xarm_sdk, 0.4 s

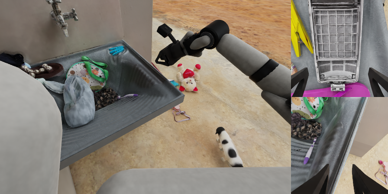R 614 -4 83, 48 59 -65, 78 -63 0, 33. L 190 499 55, 4 -19 -98, -98 -22 1, 88. Base. Camera 65 59 420, 69 0 -72, -1 -100 -1
right.set_servo_cartesian([613.5, -4.5, 83.0, 179.7, -49.6, 51.5])
right.set_gripper_position(313)
left.set_servo_cartesian([190.3, 498.6, 55.0, 179.7, -11.4, -77.1])
left.set_gripper_position(833)
base.move(0.0, 0.0, 0.0)

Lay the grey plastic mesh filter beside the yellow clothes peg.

right.set_servo_cartesian([613.6, -4.6, 82.8, 179.7, -49.5, 51.5])
right.set_gripper_position(318)
left.set_servo_cartesian([173.5, 494.4, 119.1, 179.7, -21.7, -77.0])
left.set_gripper_position(850)
